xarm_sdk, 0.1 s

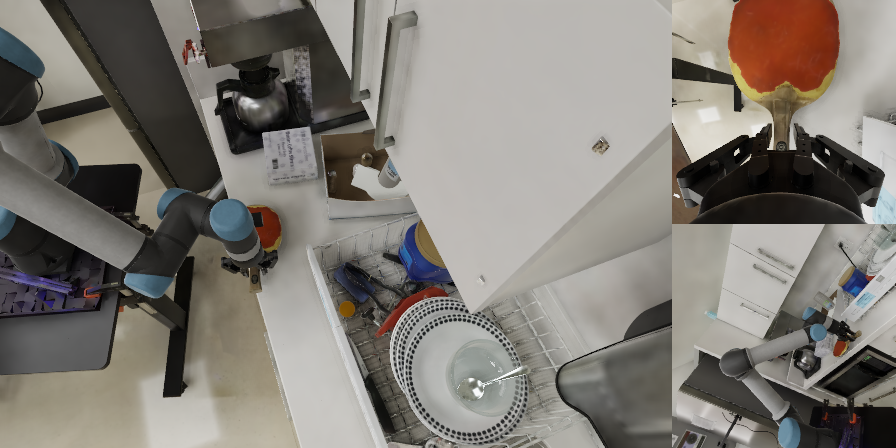R 557 -111 58, 0 1 -100, 100 8 0, 33. Camera 730 -513 1076, 4 45 -89, 100 -7 0
arm.set_servo_cartesian([557.5, -110.9, 58.5, -179.8, -0.4, 94.9])
arm.set_gripper_position(334)

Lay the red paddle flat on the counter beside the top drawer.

arm.set_servo_cartesian([531.4, -76.0, 55.9, -180.3, -0.1, 91.3])
arm.set_gripper_position(3)
